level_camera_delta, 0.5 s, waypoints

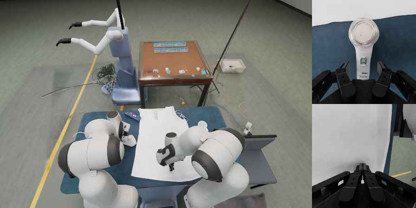R 108 1132 282, 4 92 -40, 7 -40 -91, 1. L -282 1066 511, 0 100 0, -18 0 -98, 63. Camera 1155, 0 78 63, 100 0 0

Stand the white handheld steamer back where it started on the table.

R500500500500500500499 L500514501500500500460
